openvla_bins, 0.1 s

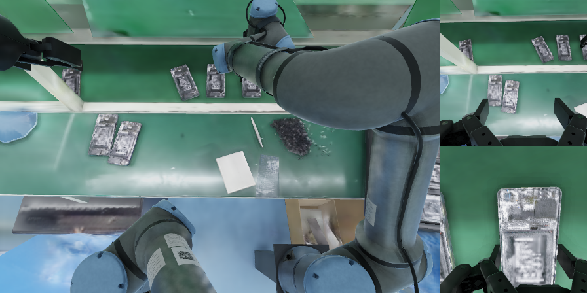R 125 -270 930, 1 39 92, 100 1 -1, 75. L -302 -149 425, -1 -9 100, 100 1 1, 88. Camera 749, -1 -39 -92

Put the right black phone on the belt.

128 128 128 128 128 128 117 128 128 128 128 128 128 255
